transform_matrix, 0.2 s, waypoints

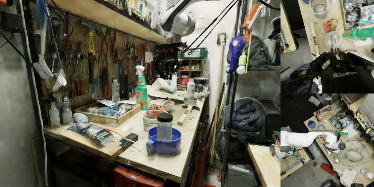R 554 -302 194, 4 21 -98, 98 -19 0, 23. Camera 312 492 260, 47 -86 -19, -88 -48 -2
matrix: 0.184 0.982 0.041 0.554 0.959 -0.189 0.211 -0.302 0.215 0.001 -0.977 0.194; gripper: 0.023

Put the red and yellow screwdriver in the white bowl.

matrix: 0.180 0.983 0.037 0.559 0.961 -0.184 0.206 -0.305 0.209 -0.001 -0.978 0.192; gripper: 0.022
